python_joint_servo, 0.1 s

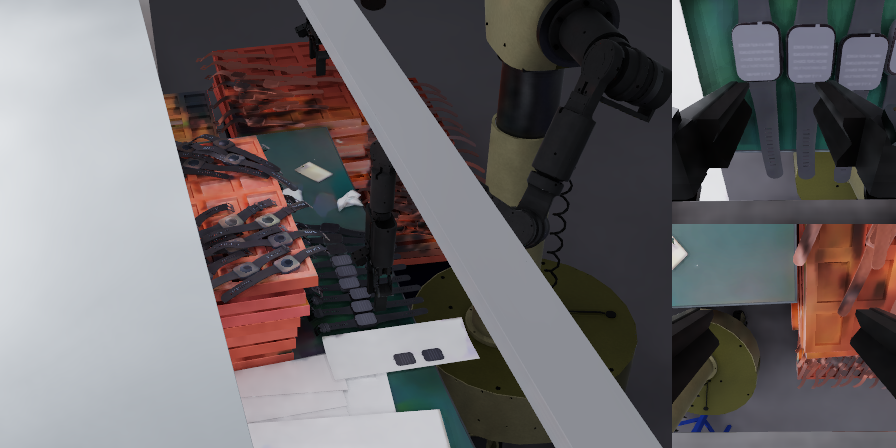R joints -51 59 86 -105 41 139 18, 456 -425 193, 0 -2 -100, -3 -100 2, 78. L joints -118 -74 137 -99 -31 105 -50, 493 336 51, 2 0 -100, 1 -100 0, 43. Torso joints 155. Base. Camera 922 1882 1364, -18 -80 -58, -98 22 0
right.servo_j([-0.895, 1.034, 1.497, -1.836, 0.710, 2.419, 0.307])
right.gripper.move(0.078)
left.servo_j([-2.067, -1.296, 2.389, -1.722, -0.541, 1.836, -0.880])
left.gripper.move(0.043)
torso.move(0.155)
base.move(0.000, 0.000, 0.000)

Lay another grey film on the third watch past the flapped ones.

left.servo_j([-2.022, -1.175, 2.314, -1.778, -0.588, 1.814, -0.804])
left.gripper.move(0.045)
base.move(0.000, 0.000, -0.001)
